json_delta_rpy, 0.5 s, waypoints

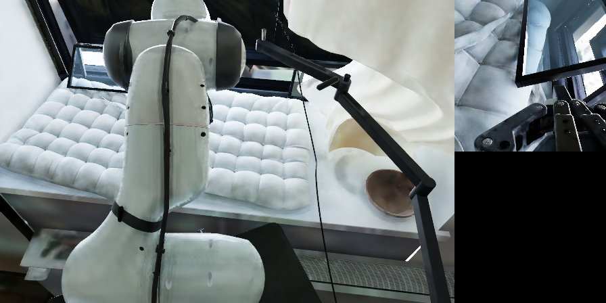R 772 -116 111, 63 63 -46, 76 -40 51, 0. Camera -186 -10 849, 59 -24 -77, -38 -93 0

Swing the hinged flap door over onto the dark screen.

{"arm": {"position": {"x": 17.3, "y": -5.8, "z": -10.0}, "rotation": {"roll": 0.6, "pitch": -0.7, "yaw": -1.8}}}
